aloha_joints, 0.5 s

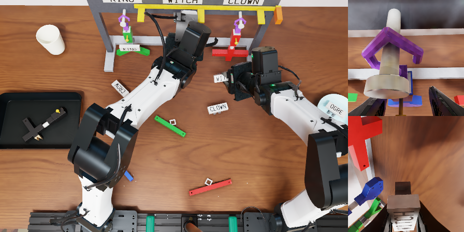R joints 12 101 58 -6 -19 90, 426 -110 91, 54 44 -72, -74 -16 -65, 22. L joints -32 115 86 -8 -25 -18, 514 17 173, 84 -2 -54, -3 -100 0, 44. Camera 10 43 892, 34 1 -94, 1 -100 0
[-0.563, 2.014, 1.497, -0.138, -0.432, -0.313, 0.48, 0.217, 1.761, 1.013, -0.111, -0.329, 1.568, 0.24]

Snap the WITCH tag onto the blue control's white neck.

[-0.540, 2.041, 1.519, -0.120, -0.413, -0.307, 0.48, 0.409, 1.817, 0.864, 0.378, -0.074, 1.738, 0.06]
